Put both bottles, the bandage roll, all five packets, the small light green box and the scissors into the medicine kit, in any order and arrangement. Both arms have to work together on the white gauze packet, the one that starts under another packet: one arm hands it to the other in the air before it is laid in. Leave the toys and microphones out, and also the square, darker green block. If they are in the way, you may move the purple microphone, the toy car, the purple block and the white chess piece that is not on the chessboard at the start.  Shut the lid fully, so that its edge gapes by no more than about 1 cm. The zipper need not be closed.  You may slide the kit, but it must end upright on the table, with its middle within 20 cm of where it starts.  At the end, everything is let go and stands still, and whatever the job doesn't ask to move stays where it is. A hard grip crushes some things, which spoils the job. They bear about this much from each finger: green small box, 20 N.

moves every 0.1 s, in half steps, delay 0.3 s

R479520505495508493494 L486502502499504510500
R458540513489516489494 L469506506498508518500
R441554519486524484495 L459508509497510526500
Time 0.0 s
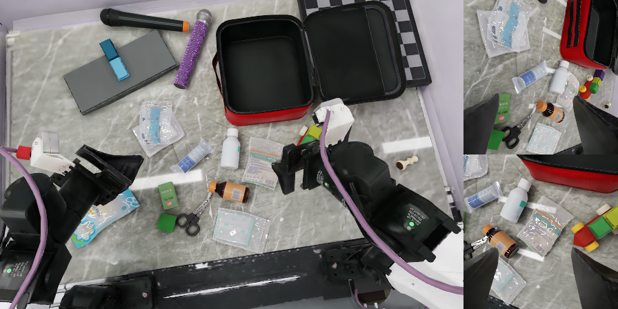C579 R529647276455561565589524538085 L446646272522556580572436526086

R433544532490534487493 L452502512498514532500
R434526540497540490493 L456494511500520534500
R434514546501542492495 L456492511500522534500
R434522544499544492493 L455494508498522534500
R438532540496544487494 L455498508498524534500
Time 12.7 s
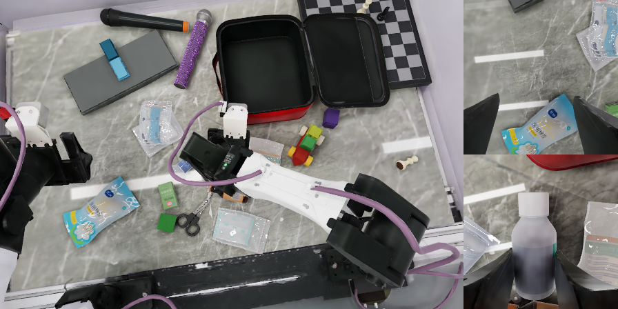C579 R497686286502582557600502494044 L413653278497573568600500505086

R503386476
R492390483
R485402490503502510490
R487426490505500511490
R491446489503500508490
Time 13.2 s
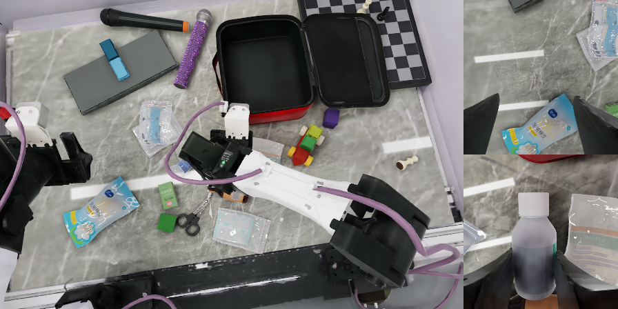C579 R500683284508584554600494494044 L413653278497573568600500505086

R489450491503500508490
R487450492505500511490
R484452496505500511490
R484462500505500511490
R490478503503502506490
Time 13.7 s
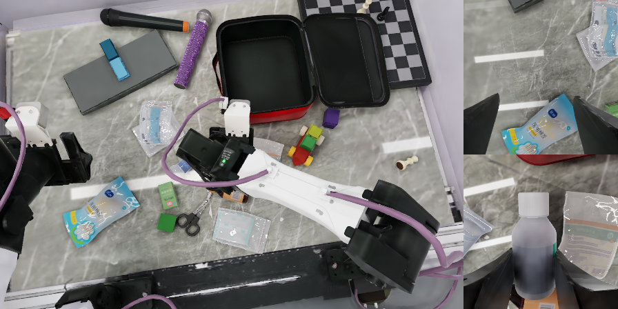C579 R500678283508584554600494494044 L413653278497573568600500505086

hold
R502510498
R502510500
R500510500
R500510500
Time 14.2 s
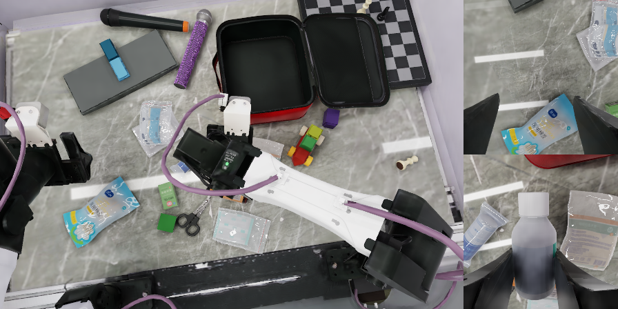C579 R498671283504583556600500493044 L413653278497573568600500505086

R500510500
R500508500
R500508500
R500508500
R500508500
R508466515499498496490
R514424530499498494490
R528400562499498492490
R545398586499496490490
R567438593496496483490
R572474586492494481490
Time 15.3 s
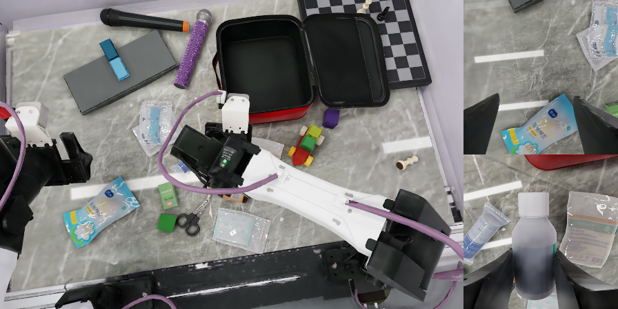C579 R497666285504583556600500493044 L413653278497573568600500505086

R561498574488490480490
R549506571490488485490
R543502574491488489490
R542496580495488491490
R542494584497490494490
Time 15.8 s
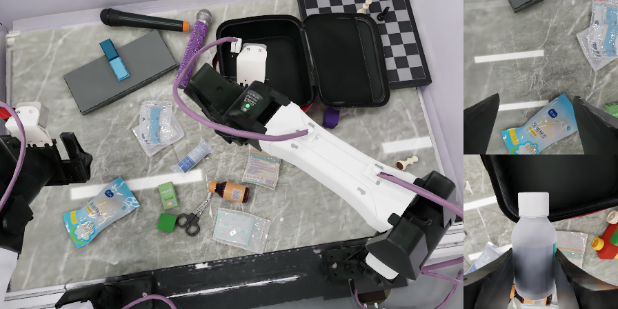C579 R506655303510582557599495491044 L413653278497573568600500505086

R541496586497490494490
R539496586497490494490
R539496586497490496490
R540496584497490496490
R542496582497490496490
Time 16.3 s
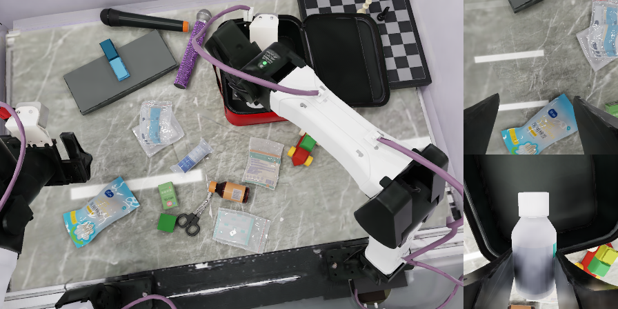C579 R514655319513582555599489492044 L413653278497573568600500505086

R544496582497490494490
R544496582499490494490
R544498582499490496490
R541502572501490496490
R536504565502492498490
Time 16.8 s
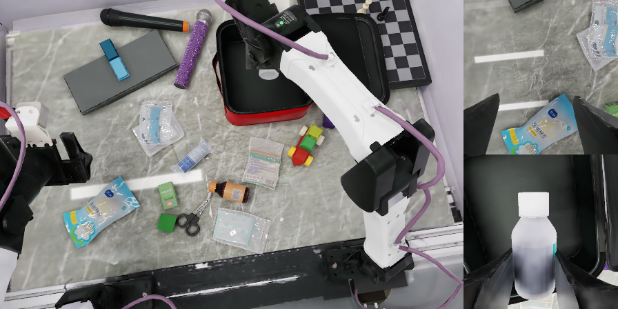C579 R521655337515581556599487493044 L413653278497573568600500505086

R530518550502492498490
R522528545502492498490
R514552534498492498490
R506572531496494499490
R503574523494494499490
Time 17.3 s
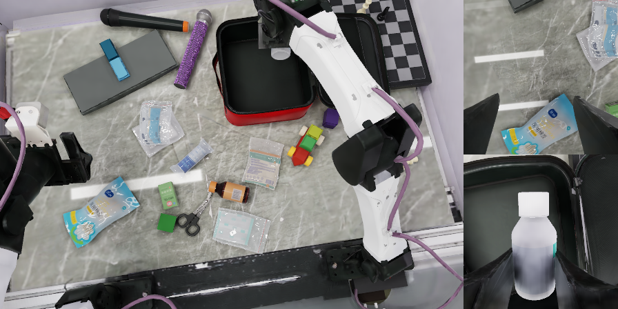C579 R529658349517581557598483495044 L413653278497573569600500505086

R502586514494494501490
R503582510
R504574513
R502550518505498505490
R499536522507498507490
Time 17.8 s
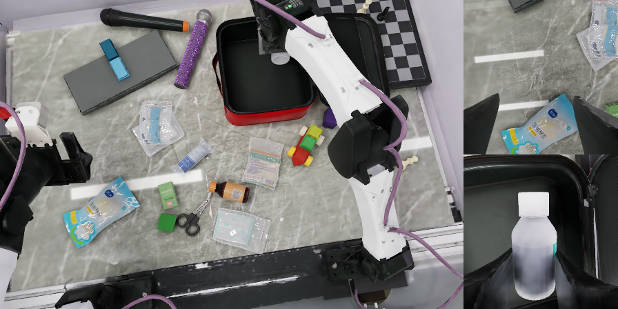C579 R530671351518583553598480497044 L413653278497573569600500505086

R499530522507498507490
R502532516505498505490
R504534513
R505534511
R507532511
